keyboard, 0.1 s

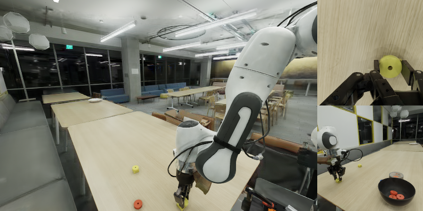R 101 515 421, 0 100 0, -60 0 -80, 36. Camera 547, 0 24 97, 100 1 0

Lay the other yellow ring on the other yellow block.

> x36
